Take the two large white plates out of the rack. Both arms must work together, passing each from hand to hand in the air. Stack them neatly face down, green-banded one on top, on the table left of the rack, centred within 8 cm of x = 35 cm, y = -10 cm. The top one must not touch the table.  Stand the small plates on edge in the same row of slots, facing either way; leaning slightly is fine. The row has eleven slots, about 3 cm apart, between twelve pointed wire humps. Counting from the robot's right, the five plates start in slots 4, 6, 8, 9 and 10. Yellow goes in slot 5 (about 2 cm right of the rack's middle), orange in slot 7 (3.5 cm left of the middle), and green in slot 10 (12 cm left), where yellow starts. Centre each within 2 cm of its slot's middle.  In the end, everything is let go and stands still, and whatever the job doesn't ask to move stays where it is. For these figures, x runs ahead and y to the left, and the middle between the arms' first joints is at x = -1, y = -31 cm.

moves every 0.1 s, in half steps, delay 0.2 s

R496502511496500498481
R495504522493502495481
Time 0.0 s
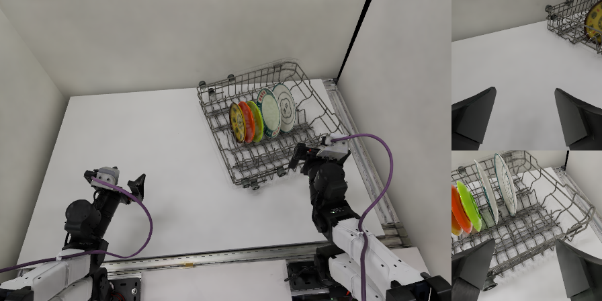C556 R561670366511510599599508488086 L424675351523500597597508477086

R487508551484504487467
R485494577482508484479
R484468569493506485486
R485466574493508485480
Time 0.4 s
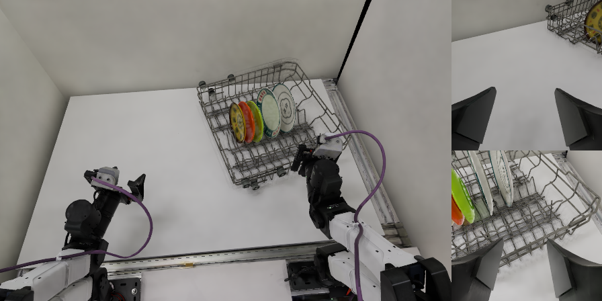C556 R560677370513521597599501487049 L424675351523500597597508477086

R488478568488510482481
R486484578484510480486
R490486557487508484500
R495486545490508485500
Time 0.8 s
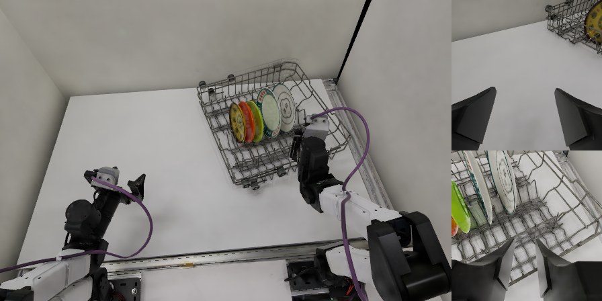C556 R556676381517528595599493485030 L424675351523500597597508477086

R497486538491508486500
R492484545491506486500
R490484542493506488500
R494484533494506489500
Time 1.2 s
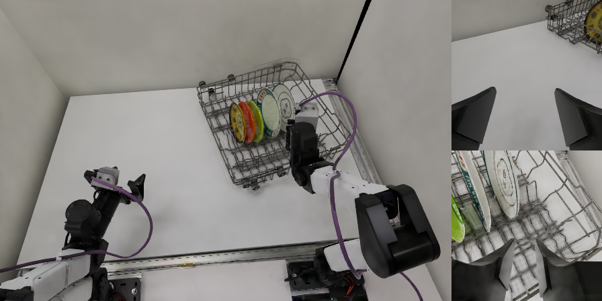C556 R555677387520533592598486483029 L424675351523500597597508477086

R494484528495506491500
R496482527497504493500
R496482527497504493500
R496482527498504491500
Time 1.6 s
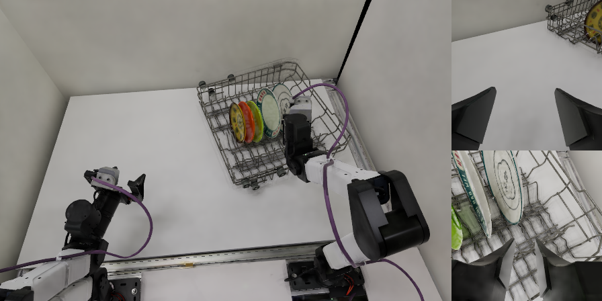C556 R555678391523537590597481483029 L424675351523500597597508477086

R494482528498504491500
R496480521501504494500
R495478517
R497476513
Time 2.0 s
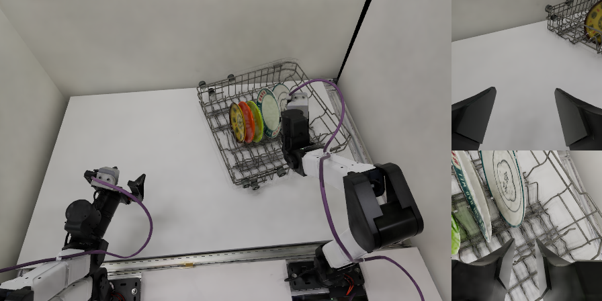C556 R554679393524540589596478483029 L424675351523500597597508477086

R497474513505504496500
R497474513506502498500
R497474513506502498500
R496478511
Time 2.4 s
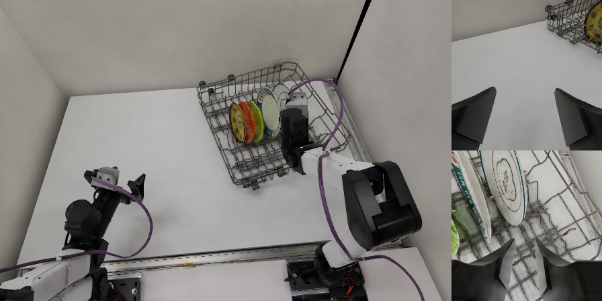C556 R554678393525540588596478483029 L424675351523500597597508477086

R498486507
R500494503
hold
hold
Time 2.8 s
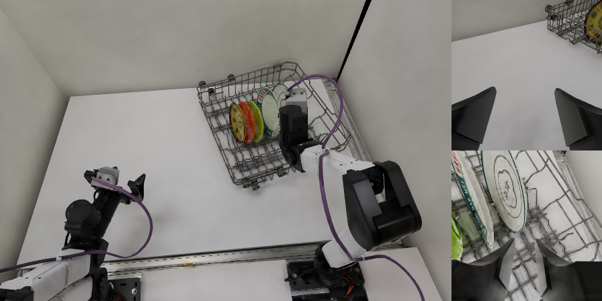C556 R554675395526537589596478482029 L424675351523500597597508477086

hold
R502502506
R506504513
R508508529
R511510545
R511512555
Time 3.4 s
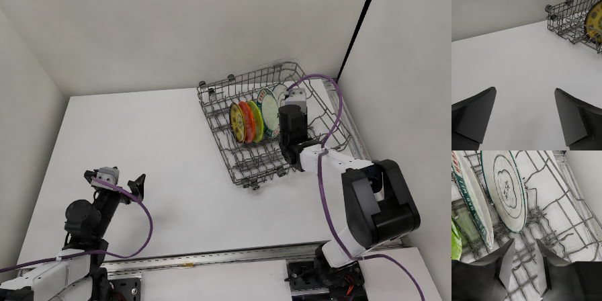C556 R554677396526538589596476482029 L424675351523500597597508477086

R515510560
R512504550505498503500
R507500541507498505500
R501492530507496505500
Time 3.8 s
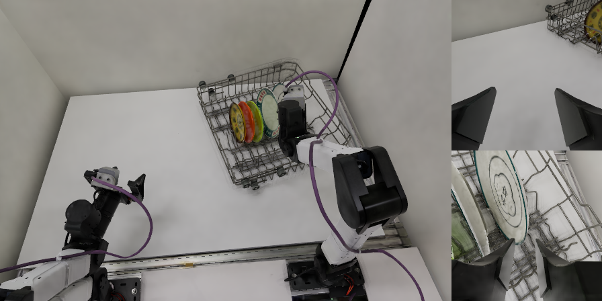C556 R556681403528540587595475481029 L424675351523500597597508477086

R498490523507496505500
R494490515507496505471
R488492510507496505471
R488492507507496505482
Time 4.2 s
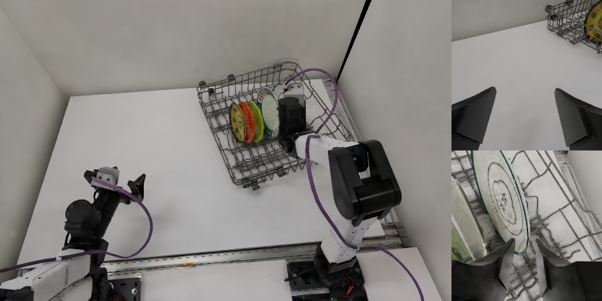C556 R556681406528539588595475481018 L424675351523500597597508477086

R497504500
R503498497
R504490499
R507468499 L501486502497500497487
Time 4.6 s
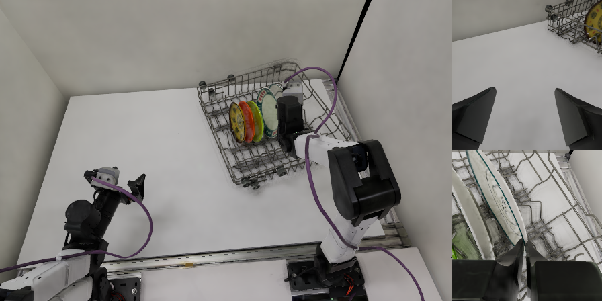C556 R554679407526537589596477482003 L424675351523500597597508477086

R507446499 L503472503492500493487
R511414494 L508436509485498484476
R513382487 L513400516478498476485
R520348474507500502498 L517384517466496468476
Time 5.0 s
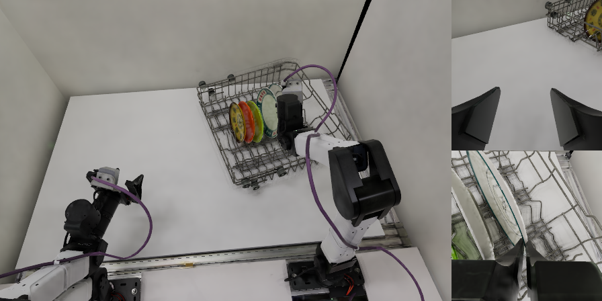C556 R554678407526541588595475483003 L424672351523502597597506477069

R524326463511500504498 L520396512451496462486
R533326448510498502498 L520410509442496460481
R538338439507498502498 L521420506436496459490
R538352433 L521438504436496459493
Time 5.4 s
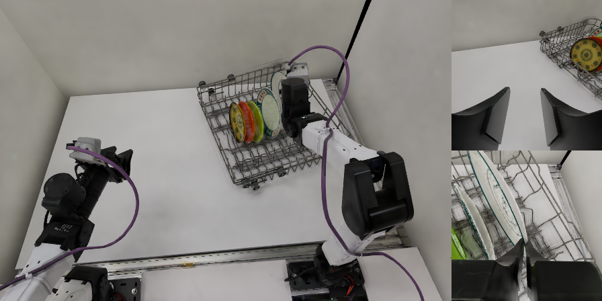C556 R555656404526537589595476482003 L427645355523504597597489478043

R534358431 L523448502438496458500
R516378433500492500498 L522474498442496457500
R500396433500488500498 L523488497445496457500
R494434448500490500498 L521502491460500466500
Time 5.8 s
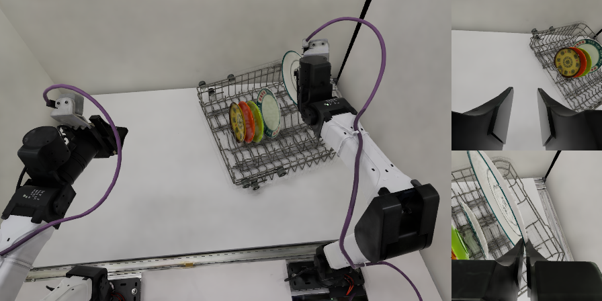C556 R560636397527535590595476481003 L429632358523522595594470484036

R466462455503486500498 L520496489464500468500
R436478459507482499498 L518484493470498465500
R430482464510482500498 L516476500475498469500
R428492465513486497498 L517476502475498469500
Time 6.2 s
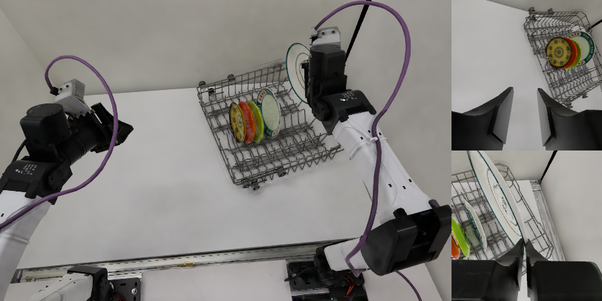C556 R557627390523536591596474486003 L432633359526540588588452496036

R436502469514490499498 L517480499476498470500
R429508473516492497498 L517474502475498469500
R446500482516494500498 L514476499483500475500
R448492483520496502498 L514476499481500474500
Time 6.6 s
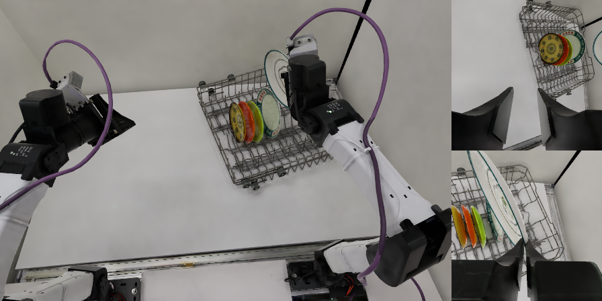C556 R544629385514534593596471496003 L434632361530548583581442504036

R446490482523496502498 L514478499480500475500
R430496477521492501498 L517472502477500472500
R444492481518492503498 L514474501483500475500
R448490483518494503498 L514478499480500475500
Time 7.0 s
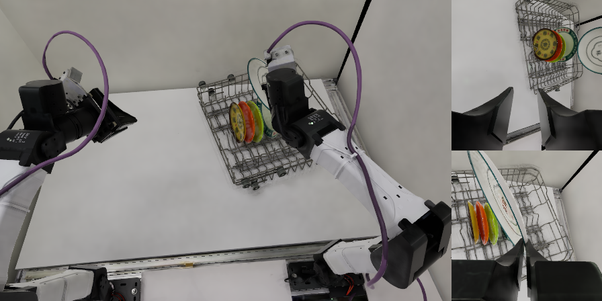C556 R532632382509530595595468501003 L436630362534553578575435512036

R446494484518496503498 L515478496479500474500
R430506480518492501498 L517470502477498472500
R442508485514494501498 L514476499483500475500
R443514490514494501498 L516478497481500474500
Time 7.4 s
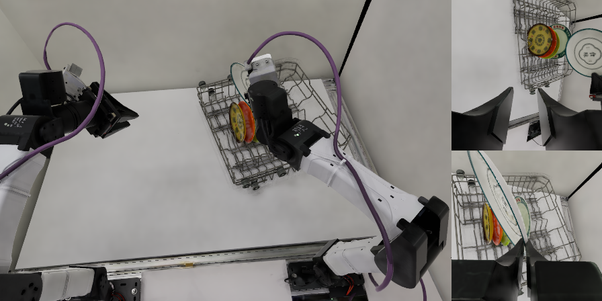C556 R522631378503524597594467505003 L437629363538557573568429520036

R440516489514496501498 L515478496479500474500
R422518483516492500498 L516470500477498472500
R437516486511492501498 L513474500483498475500
R440514489511492501498 L515478496480500475500
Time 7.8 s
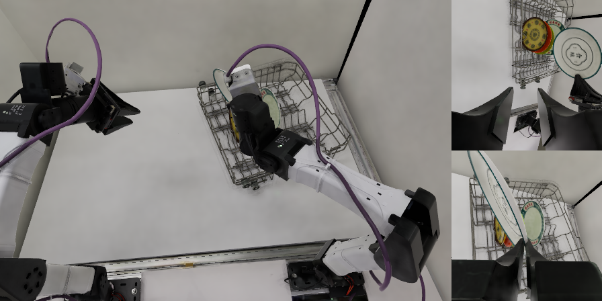C556 R511633376498520598593465509003 L439627365543560568560425528036

R442512488514494501498 L516476495479500474500
R427516482514490501498 L517470502476500470500
R438518483511492501498 L514476499481500474500
R439518485510492500498 L513478494480500475500
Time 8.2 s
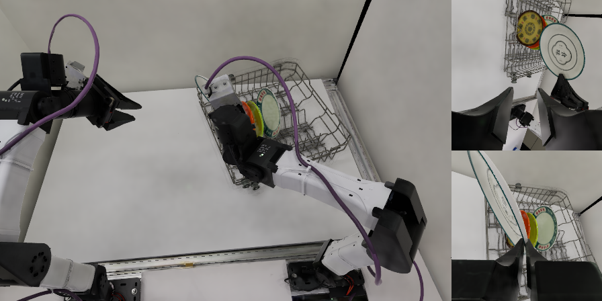C556 R499635374492515599592462513003 L441625366547562563553423536036

R440514487511492501498 L514478491480500475500
R427514482514490501498 L515472496481500474500
R438510483513490503498 L513476497485500479500
R445506486511492504498 L511480494486500480500
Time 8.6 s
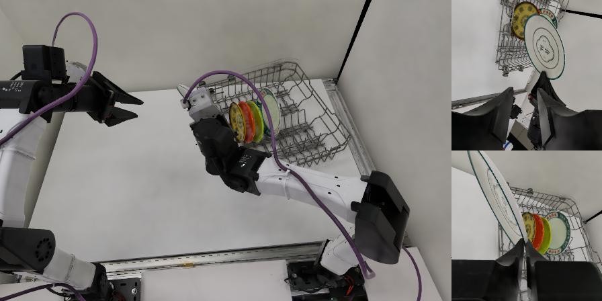C556 R489639371487513598589458517003 L442624367552563558545422544036

R456498490511494507498 L509480492490500485500
R457496491511494507498 L508478491491500486500
R456494490509494505498 L507478492493502488500
R462488492509494508498 L506480495496502488500
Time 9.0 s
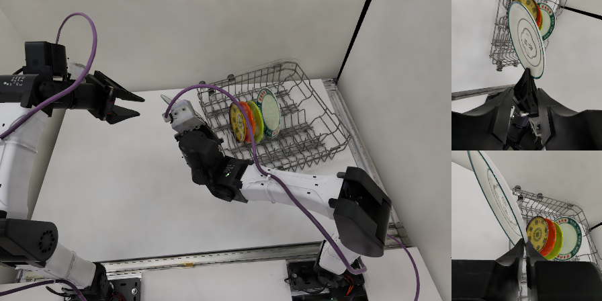C556 R480643369483510598587455520003 L443624367555563555541423549036

R472480494508496509498 L505482493497502490500
R477474498507496512498 L503484495497502490500
R480472498507498512498 L502484493498502491500
R477476498507496512498 L502486493498502491500
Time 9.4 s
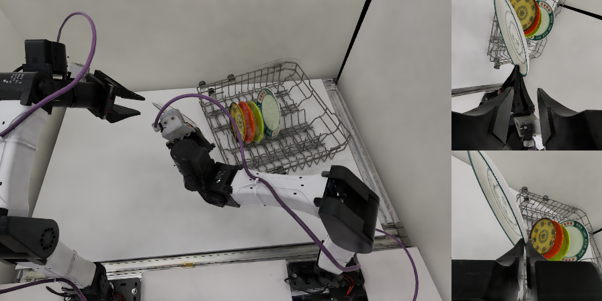C556 R475645368480510598585453522003 L443623367556563553539423550036

R475480495508496509498 L502486496501502494500
R475482495508496509498 L503490495
R479480496506496511498 L503492497
R486478499506498511498
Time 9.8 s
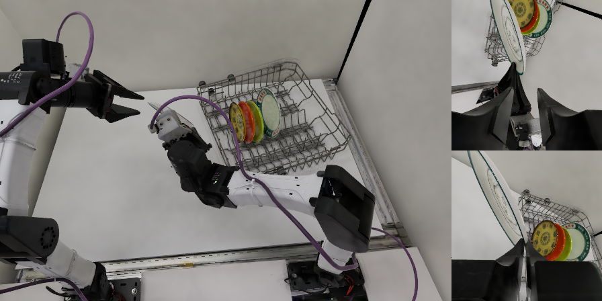C556 R473645367479508597585452523003 L444621367558562553537422550036

R492476499504498512498
R493474501504498512498
R493476501504498512498
R493476501504498512498
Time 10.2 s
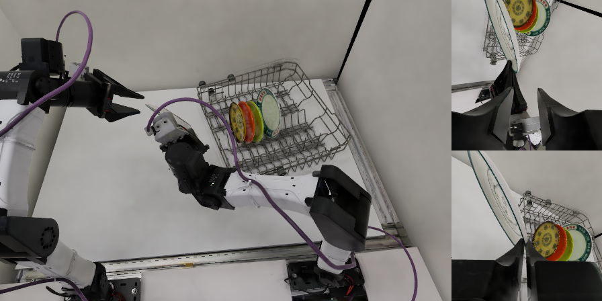C556 R472645367478508597585452523003 L444621367559561553537422550036

R494480499504498512498
R494484499503498507498
R497490500
R499494498
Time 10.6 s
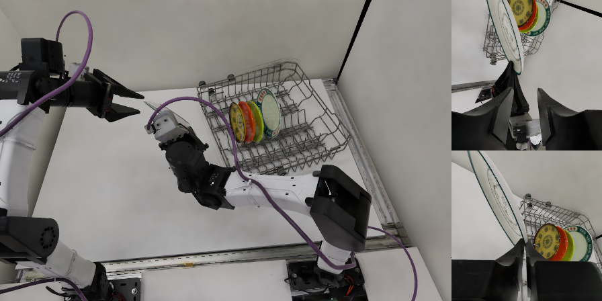C556 R471643367478505597587455522003 L444621367559561553537422550036

hold
hold
hold
L501506504502498499500
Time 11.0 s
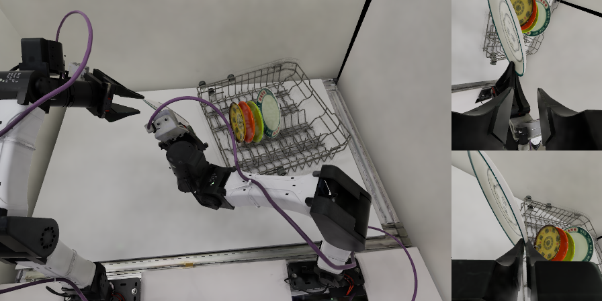C556 R471643367478504597587456522003 L444621367559561553537422550036

L502510509502496496500
L508522517505494493500
L514528524510492490500
L524526530512494490500
L530516537518494491500
L535508541519496495500
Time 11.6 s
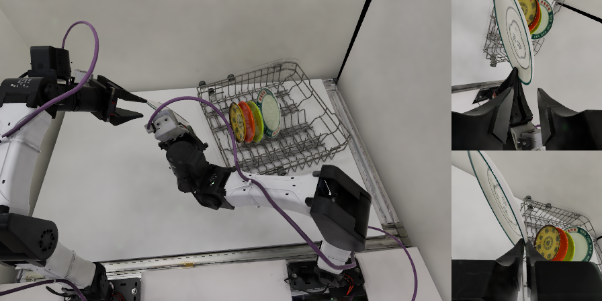C556 R471643367478504597587456522003 L444627369559562552533423554036

L537510539516498497500
L526504533513496500500
L520506528511496501500
L513514523506496501500
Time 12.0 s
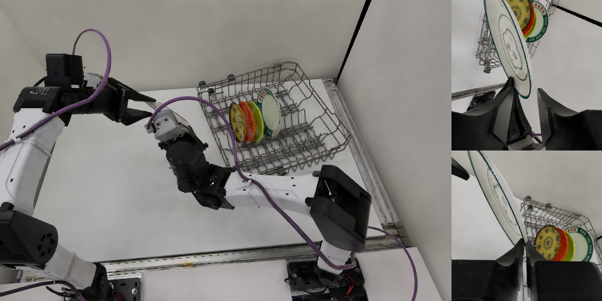C556 R471643367478504597587456522003 L449630373560557556530419551036

L509518518
L507518515501498502464
L507518512503500503464
L505518509503500503476
